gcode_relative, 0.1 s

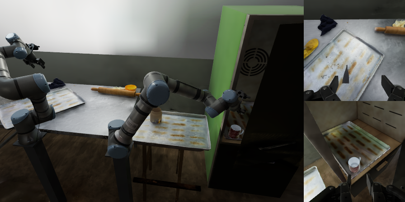R 238 -1136 254, 59 -42 -69, -62 -79 -5, 36. L 377 409 433, 48 1 -88, 1 -100 0, 88. Camera -880 -711 965, 85 13 -52, 15 -99 0

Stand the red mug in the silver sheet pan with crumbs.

T1 G91 G1 X-0.4 Y0.3 Z0.3 A0.0 B0.0 C0.0 S35.5
